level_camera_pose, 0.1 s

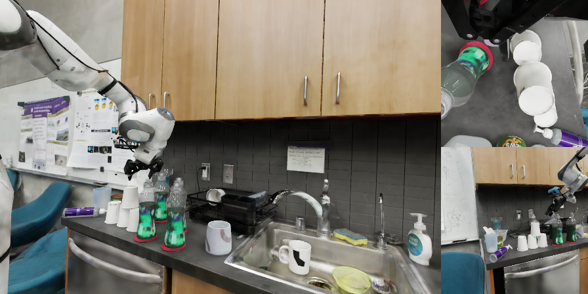R -339 142 906, -44 74 51, -75 2 -66, 82. Camera 499, 0 0 100, 100 -4 0
R415535477456574551425502434082

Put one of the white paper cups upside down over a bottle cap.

R412538481457575550425500434083
